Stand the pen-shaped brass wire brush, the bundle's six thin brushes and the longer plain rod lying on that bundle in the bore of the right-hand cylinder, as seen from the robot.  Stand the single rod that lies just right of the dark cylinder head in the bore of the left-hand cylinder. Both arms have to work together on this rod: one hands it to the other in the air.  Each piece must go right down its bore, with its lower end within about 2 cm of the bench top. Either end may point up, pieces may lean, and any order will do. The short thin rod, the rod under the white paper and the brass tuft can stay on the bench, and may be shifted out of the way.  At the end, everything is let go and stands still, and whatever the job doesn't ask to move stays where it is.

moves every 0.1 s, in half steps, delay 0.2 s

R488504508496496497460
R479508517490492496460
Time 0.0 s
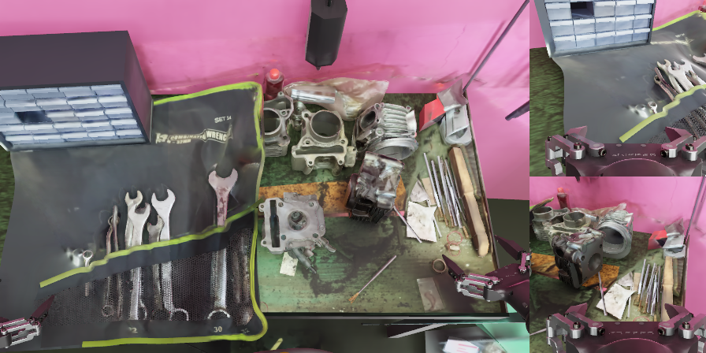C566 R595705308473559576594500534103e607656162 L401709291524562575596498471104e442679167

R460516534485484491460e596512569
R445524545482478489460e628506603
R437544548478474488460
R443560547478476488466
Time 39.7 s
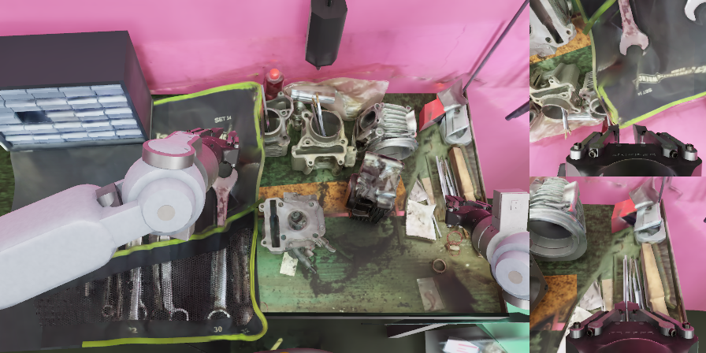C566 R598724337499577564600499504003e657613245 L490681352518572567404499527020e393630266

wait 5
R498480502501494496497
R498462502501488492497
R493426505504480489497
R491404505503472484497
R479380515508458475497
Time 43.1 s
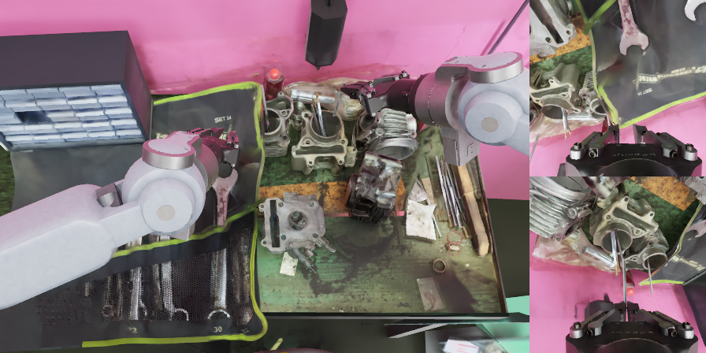C566 R537672369449568553422491438003e646609274 L490681352518572567404499527020e393630266

R501588508497496491498
R505584507497500495498
R506590499495500495498
R506578499495502495498
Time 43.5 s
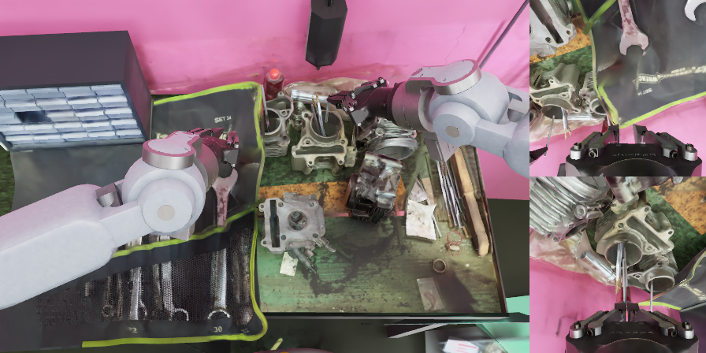C566 R534687372450571550430500429003e641608282 L490681352518572567404499527020e393630266

R504566501495502495498e482506523
R504548503e485500518
R506536503
R505516505
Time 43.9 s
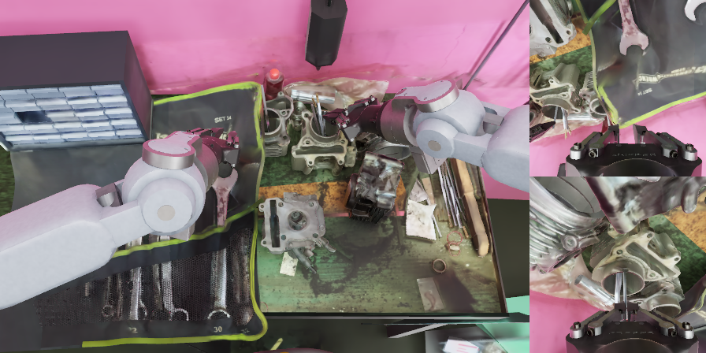C566 R534701371452574547430499429003e638611286 L490681352518572567404499527020e393630266

R504512501
R504506501
R504506501
R504506501
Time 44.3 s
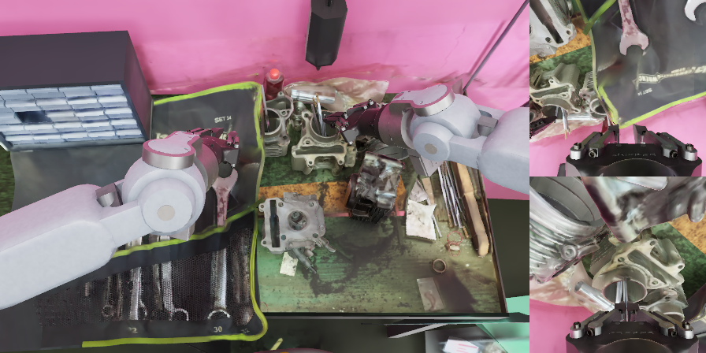C566 R534703371452574547429500429003e637611287 L490681352518572567404499527020e393630266

R502504500
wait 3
R502500500500500500515
R500500500500500500515
R500500500500500500513
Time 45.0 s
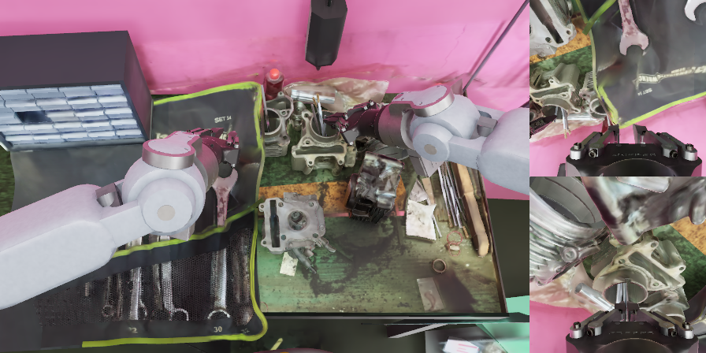C566 R534704371452574547429500429004e637611287 L490681352518572567404499527020e393630266

hold
hold
hold
hold
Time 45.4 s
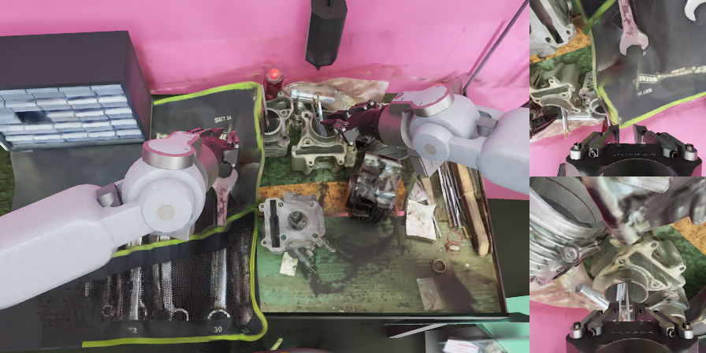C566 R534704371452574548429500429017e637611287 L490681352518572567404499527020e393630266

R507484495498504502500
R512466488495510505500
R522436479490522512500
R526420468485532518500
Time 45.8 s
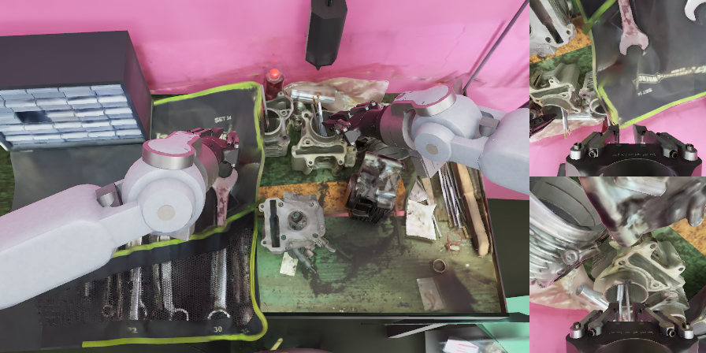C566 R536703371453574548427498431017e638611286 L490681352518572567404499527020e393630266

R537440464481548527500
R539466460477558537500
R546494457475562538500
R544498459475562538500
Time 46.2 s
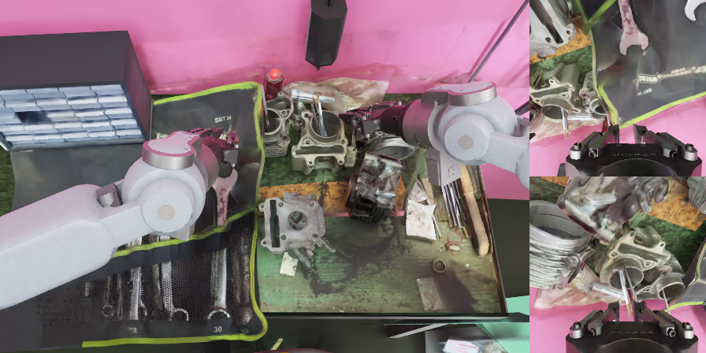C566 R543691366456573552413478457017e646610275 L490681352518572567404499527020e393630266

R542500459473562540500
R544498459473564540500
R545498461475564538500
R543498461475562538500
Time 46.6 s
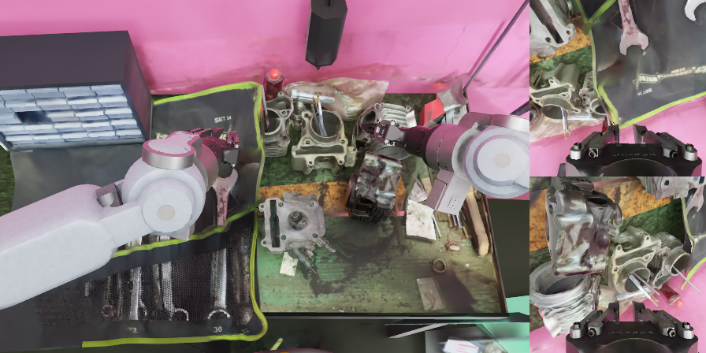C566 R554691359461571558415448507017e652613263 L490681352518572567404499527020e393630266

R543500461475562538500
R545500463475564538500
R543506461477564541500
R543508463481564541500
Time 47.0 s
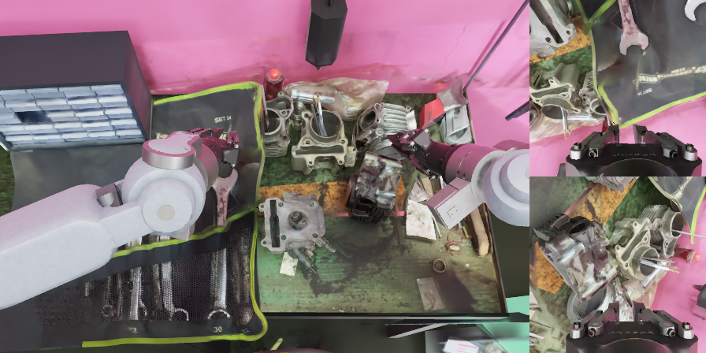C566 R564691351470573561447434553017e656613252 L490681352518572567404499527020e393630266

R545516463482564544500
R545520465484564544500
R547528465487564542500
R545534463489564543500
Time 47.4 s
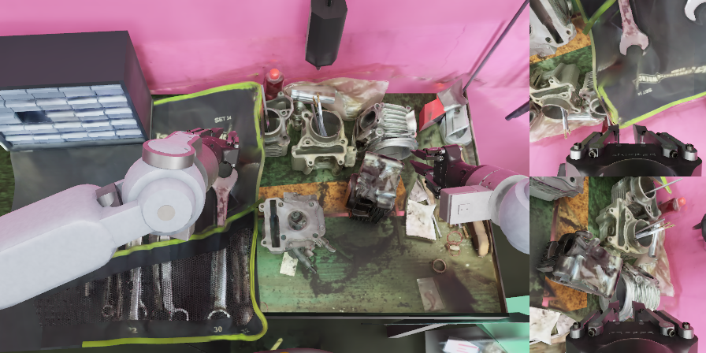C566 R573693345477573564500434575017e658613242 L490681352518572567404499527020e393630266

R545538461489564543500
R545538461488564545500
R543536463488564545500
R547536463489564543500
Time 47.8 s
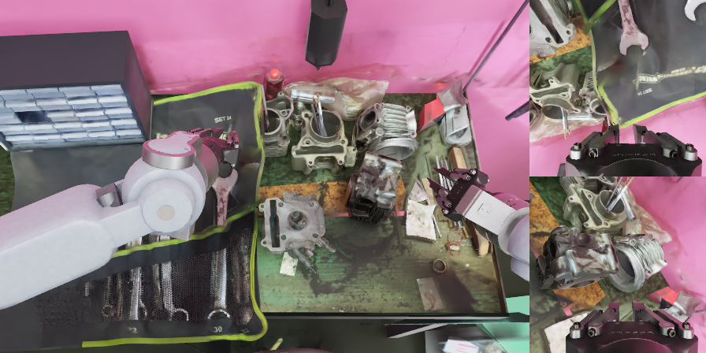C566 R583700338485573567555450567017e659612233 L490681352518572567404499527020e393630266

R545534465489564543500e500508465
R545536465488566545500e498510463
R541542475493560541500
R543556477494552534500
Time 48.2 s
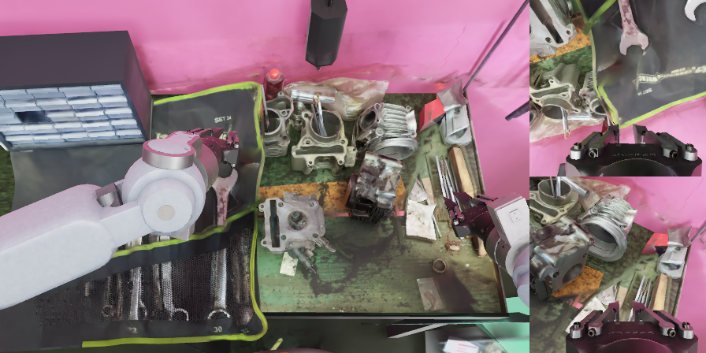C566 R593708330493575565592479534017e659612227 L490681352518572567404499527020e393630266

R534564481495530517500
R518560489497508506500
R509546495
R509534495
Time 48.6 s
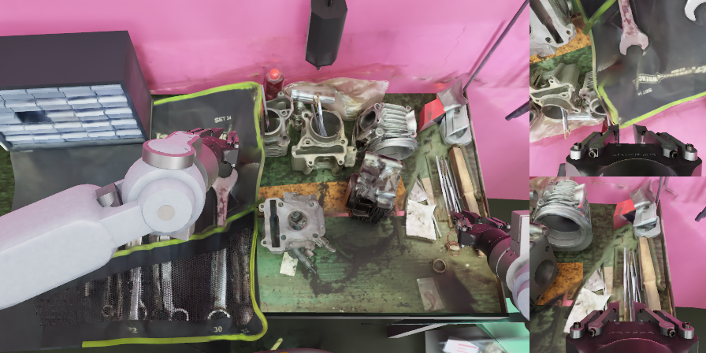C566 R599719326497577564600499506017e659612227 L490681352518572567404499527020e393630266

R504516499
R502504500
hold
hold
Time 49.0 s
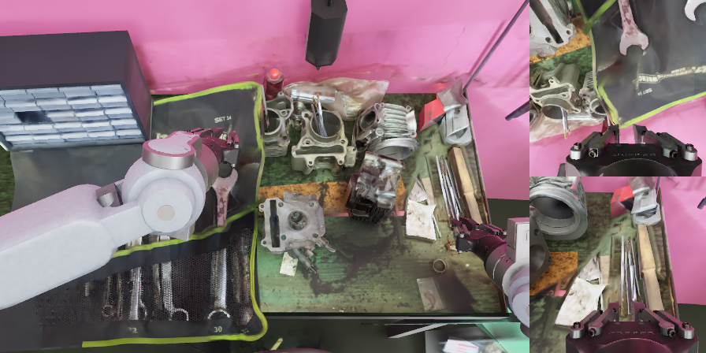C566 R600724325497577564600499506017e659612231 L490681352518572567404499527020e393630266

hold
R498508502
R500518502
R500526498
R502524498
R503516496
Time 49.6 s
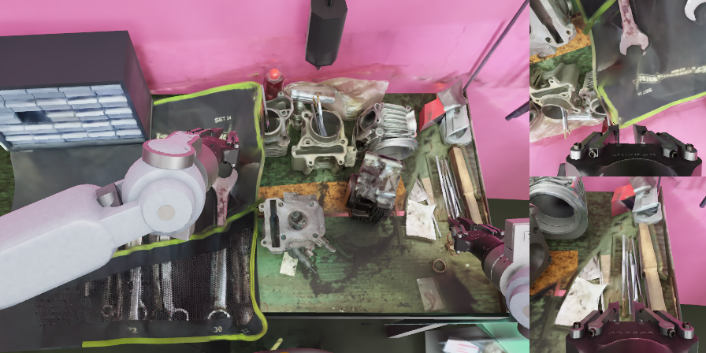C566 R600726326496577564600500506017e659613233 L490681352518572567404499527020e393630266

R503516492
R504516490
R506518489
R507516485496500497482
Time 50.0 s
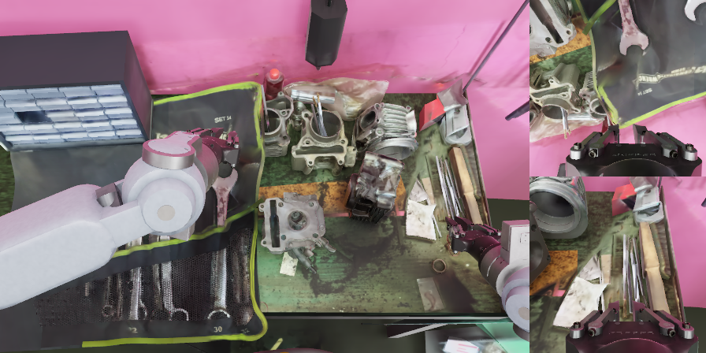C566 R600728327496575565600500507017e659613236 L490681352518572567404499527020e393630266

R507516485496500497482
R503516484494500499490
R501514484
R501514484
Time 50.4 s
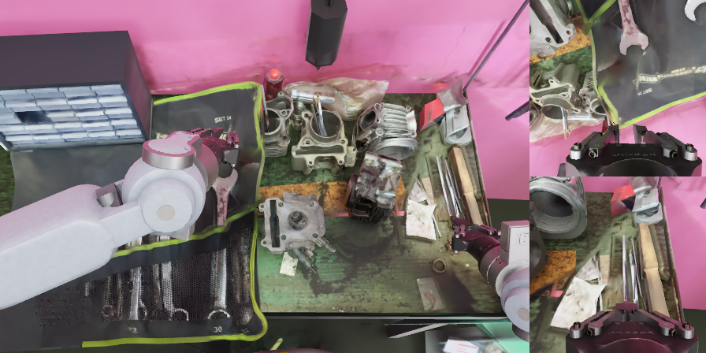C566 R600728327496575566600499507000e658613237 L490681352518572567404499527020e393630266

R503514484
R501502484
R501492484
R496478487
R490466498
